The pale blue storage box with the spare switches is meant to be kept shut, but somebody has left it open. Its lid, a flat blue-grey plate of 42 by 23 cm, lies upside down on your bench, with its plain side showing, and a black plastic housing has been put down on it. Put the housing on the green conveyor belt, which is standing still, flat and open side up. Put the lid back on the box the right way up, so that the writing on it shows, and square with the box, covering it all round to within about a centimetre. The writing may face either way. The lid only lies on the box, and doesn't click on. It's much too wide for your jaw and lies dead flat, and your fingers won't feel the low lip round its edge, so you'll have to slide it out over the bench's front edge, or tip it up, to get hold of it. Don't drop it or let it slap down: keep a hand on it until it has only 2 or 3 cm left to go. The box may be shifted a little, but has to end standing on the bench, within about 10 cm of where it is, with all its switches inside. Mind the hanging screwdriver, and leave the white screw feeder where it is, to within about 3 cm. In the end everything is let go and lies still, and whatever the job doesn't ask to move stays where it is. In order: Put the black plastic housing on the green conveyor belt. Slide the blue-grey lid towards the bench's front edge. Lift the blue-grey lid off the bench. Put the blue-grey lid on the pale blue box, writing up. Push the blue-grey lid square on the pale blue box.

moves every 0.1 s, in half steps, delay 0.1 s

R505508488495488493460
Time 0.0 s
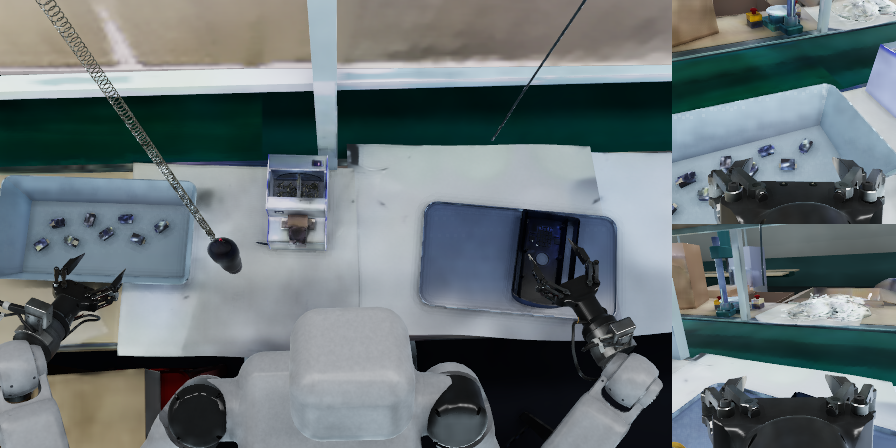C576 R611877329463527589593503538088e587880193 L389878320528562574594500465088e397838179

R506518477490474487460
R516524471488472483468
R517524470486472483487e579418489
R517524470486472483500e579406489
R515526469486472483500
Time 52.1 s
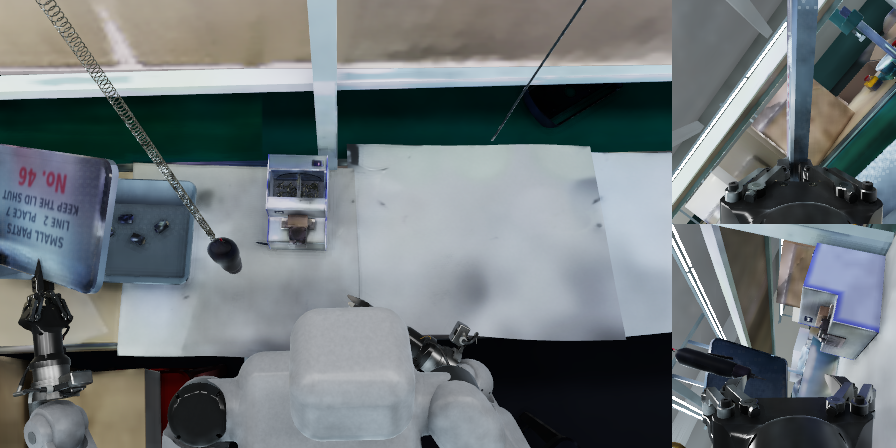C576 R510884303418483554500595531087e602858187 L370845314482499598560579512008e430838163

L502524504499494517493e500502500
L501522506497494516493e496496499
L505528507494494516493
L508526506497494516493
L509522505499494514493
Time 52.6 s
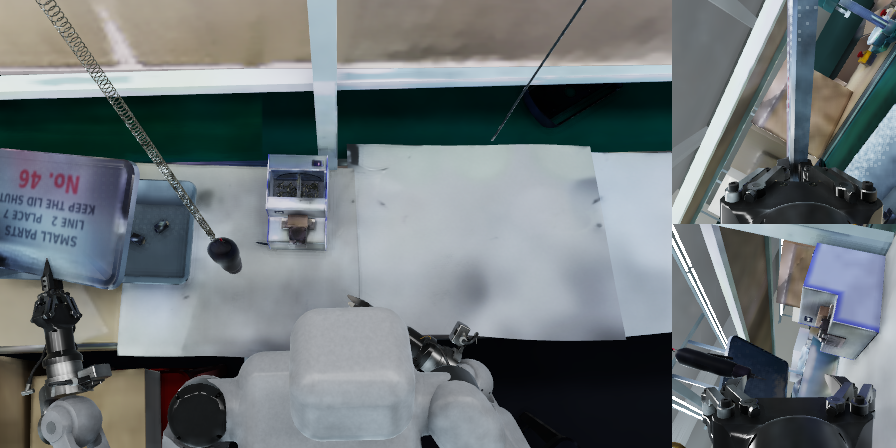C576 R510884303418483554500595531087e602858187 L371853316477500597544589511008e431841163

L506522505499492514493e496496499
L503514503500494510493e488482498
L510520503497498510493
L509522502496496515493
L509524502497494513493
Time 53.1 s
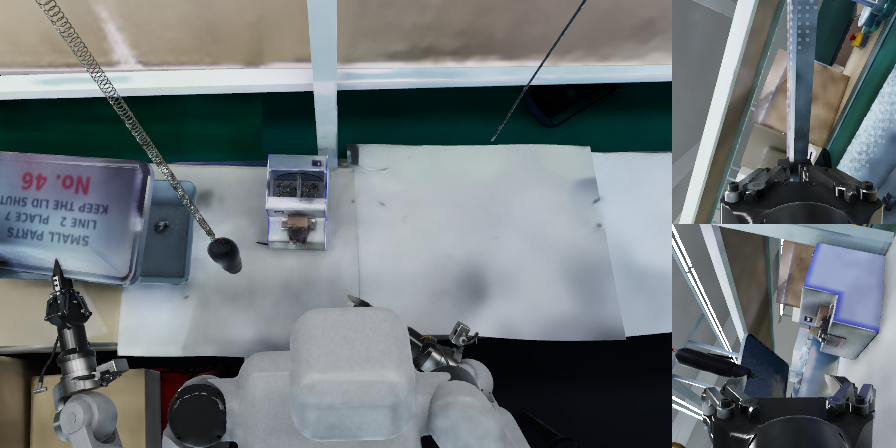C576 R510884303418483554500595531087e602858187 L373858317473500596534594510008e430841163

L509522502497494513493e489492501
L509520502498494512493e482484500
L513526503497498510493
L513528503497498510493
L509526502497496510493
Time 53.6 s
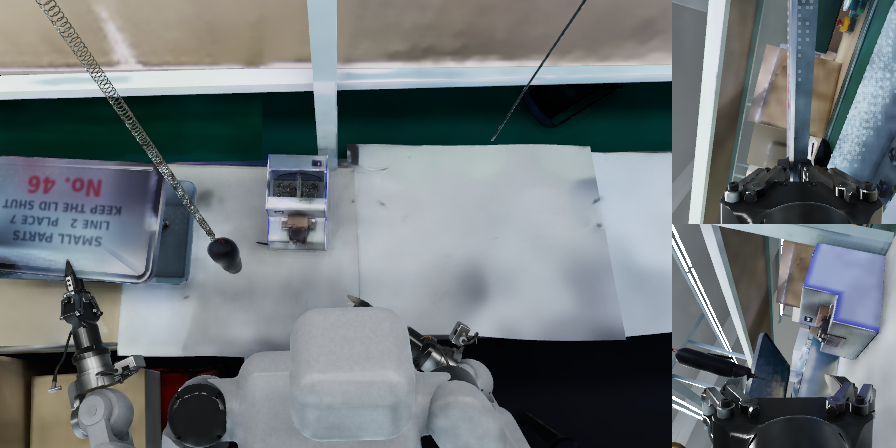C576 R510884303418483554500595531087e602858187 L376864318470500595522597507008e429841164

L507524501497494510493e482492503
L507524501497494510493e477486502
L514528501495498509493
L510520500496498507493
L507516501498498506493
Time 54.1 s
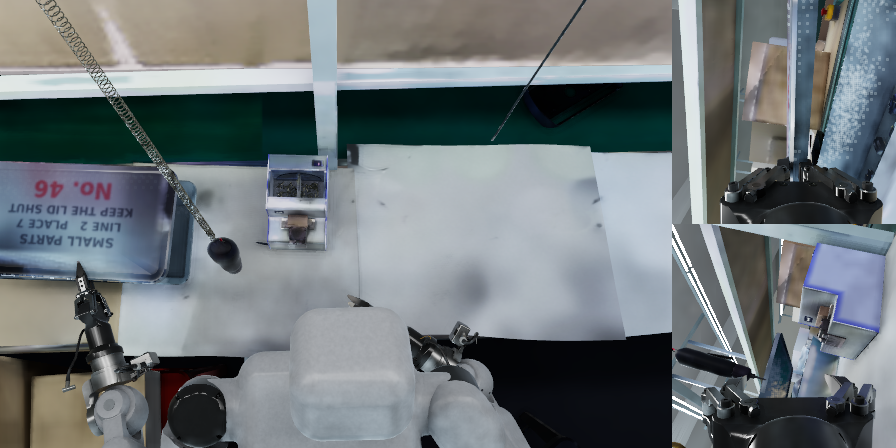C576 R510884303418483554500595531087e602858187 L378871318466501594513599504008e426841164

L507516501498498506493
L507516501498498506493e482494503
L504514501498498506493e481492505
L507514501
L504512498499498504493
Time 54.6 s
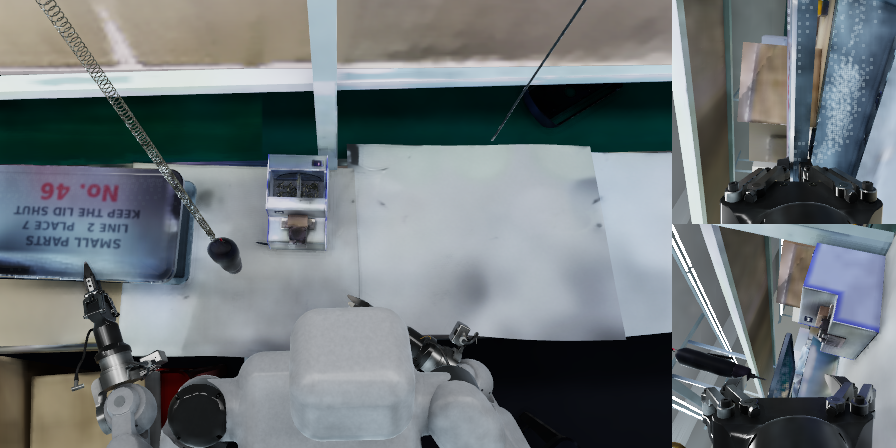C576 R510884303418483554500595531087e602858187 L380875318465502594508600501008e424841165

L503510500499498504493
L503508500499498504493
L503506500
L503506500499498504493e487498503
L502506501e486498504
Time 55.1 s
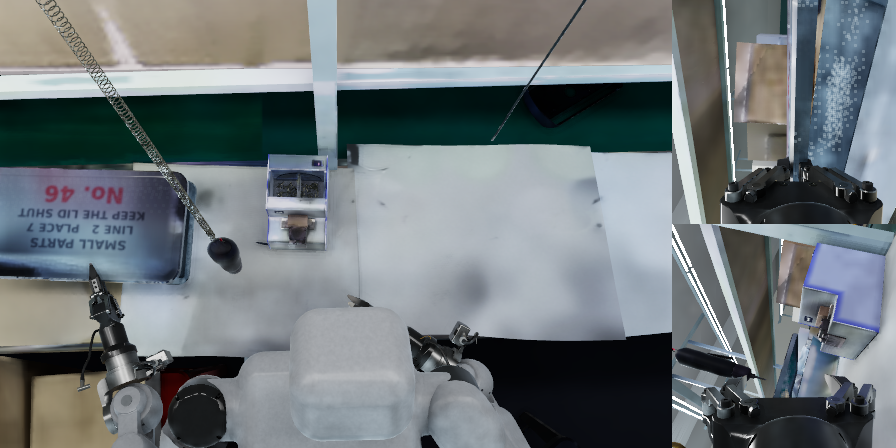C576 R510884303418483554500595531087e602858187 L382878318463502593505600499008e423842166

L504508501
L503506500499500504493
L502506501
L502506501499498504493
L503506500
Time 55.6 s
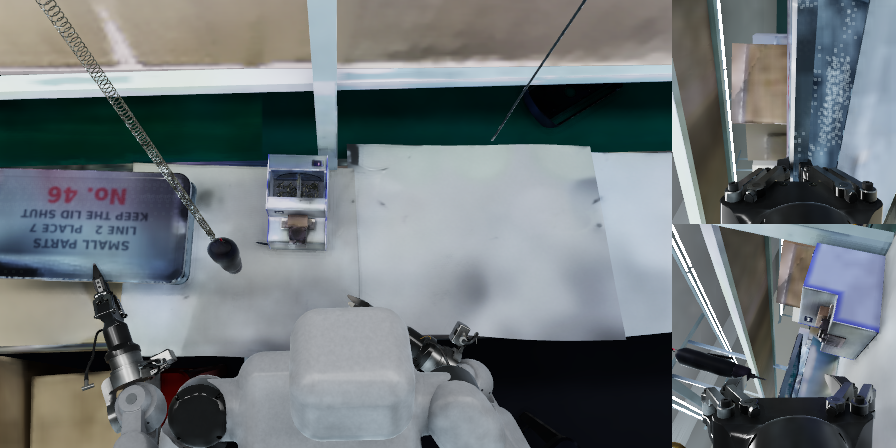C576 R510884303418483554500595531087e602858187 L383880319463503593502600498008e422842166

L504506501500500503493
L503504500499500504493
L500504500
hold
hold
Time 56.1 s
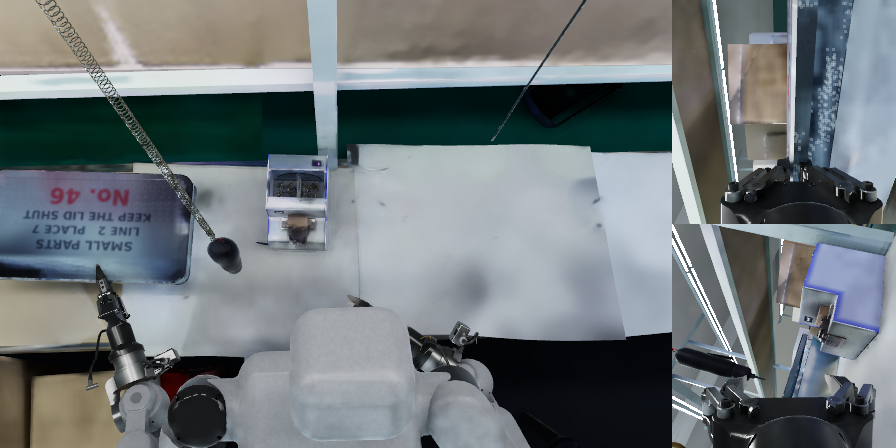C576 R510884303418483554500595531087e602858187 L384882319462503593500600497008e421843167

hold
L497496500
L498496499
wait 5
L504512501494500498493
L508524499488500498493
L510516500491500498493
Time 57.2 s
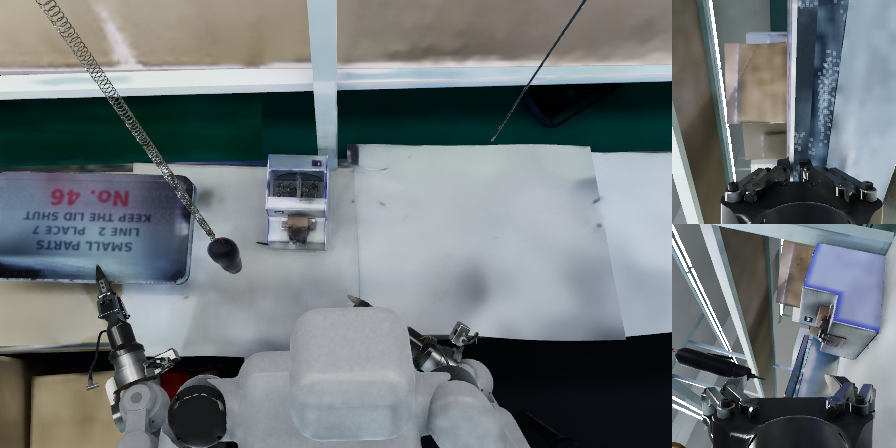C576 R510884303418483554500595531087e602858187 L384884318462506592500600494008e421843167

L507510501
L503508503
L502502501500502500514
L502496501500502500509
L505496504493512499518
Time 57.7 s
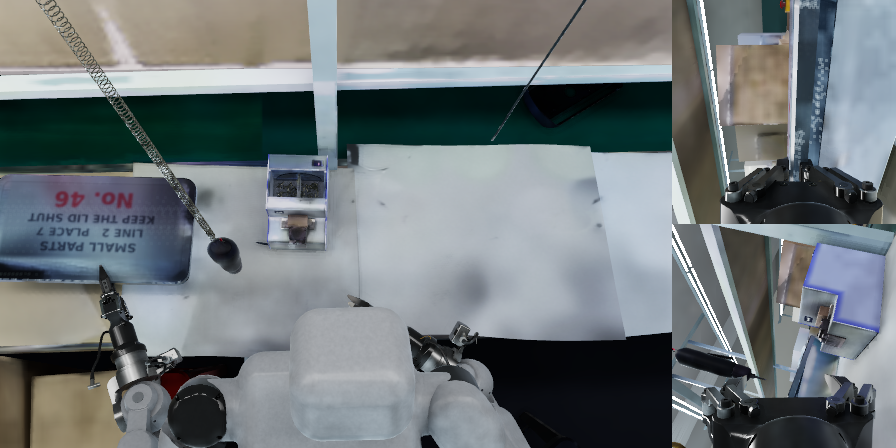C576 R510884303418483554500595531087e602858187 L384885319462508592501600492012e420841167

L509500505485522496512
L507498504481528498508
L507500504478530498500
L506504502478530498500
L506506499480528496500
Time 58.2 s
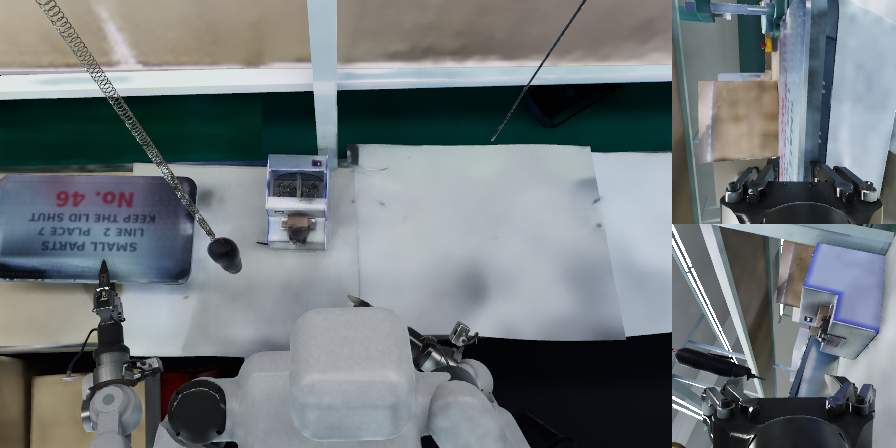C576 R510884303418483554500595531087e602858187 L387885320484522596501598478027e413828168

L504510498479528493500
L504510498479528493500
L496502486487516497500e503494500
L491494477494504501500e535514480
L491492482
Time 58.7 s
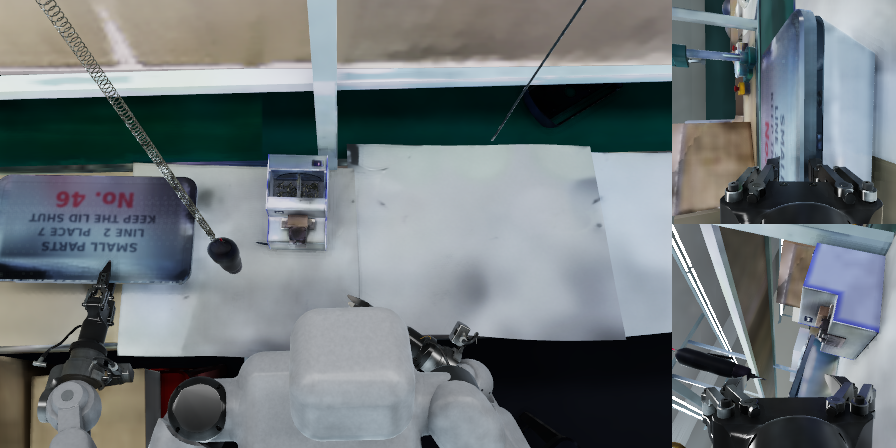C576 R510884303418483554500595531087e602858187 L389886318505536593500593464027e408818170

L497492482
L502492476
L499496479e535516482
L498496480e538522482
L498488480
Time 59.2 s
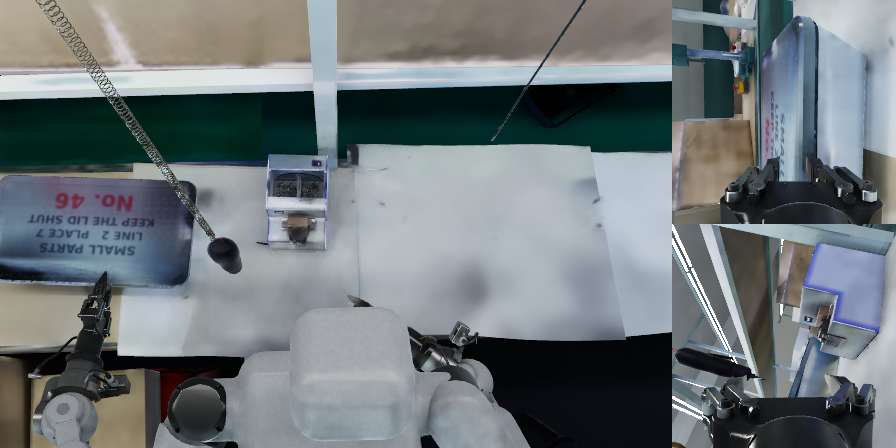C576 R510884303418483554500595531087e602858187 L389884313505536593500593464027e417819166

L498492483
L499496479
L500498474e532500490
L498498475e532500490
L495498478
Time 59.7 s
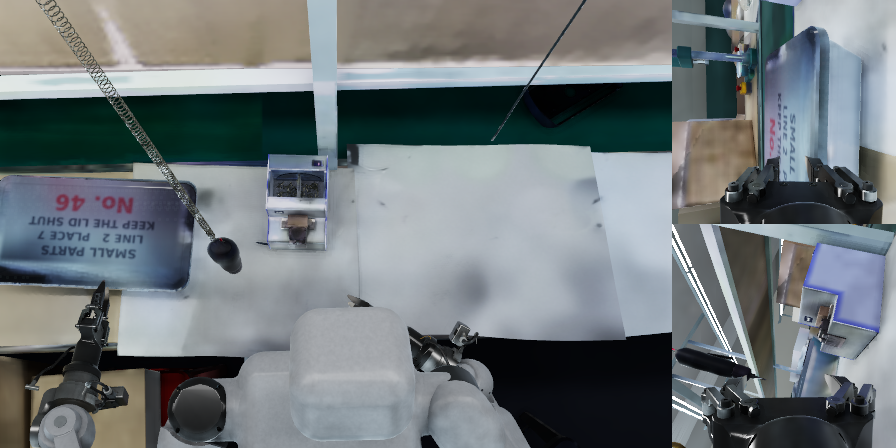C576 R510884303418483554500595531087e602858187 L388881307505536593500593464027e424819163

L497498479
L497500479
L497502485
L499502486500500500540
L499500486500500500540
